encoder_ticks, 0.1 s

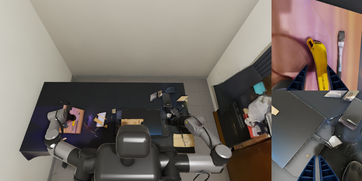R joints 0 -93 13 -112 83 -38 63, 368 -334 158, 40 35 -85, 66 -75 0, 6. L joints -40 69 -51 -51 -84 -51 -73, 404 535 35, 25 1 -97, 1 -100 0, 34. Camera -96 -41 1402, 51 0 -86, 1 -100 0
2052,994,2201,775,2993,1619,2764,6,1596,2837,1465,1471,1095,1473,1216,34

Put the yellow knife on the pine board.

2052,994,2201,775,2993,1619,2764,6,1594,2838,1466,1469,1095,1471,1215,34
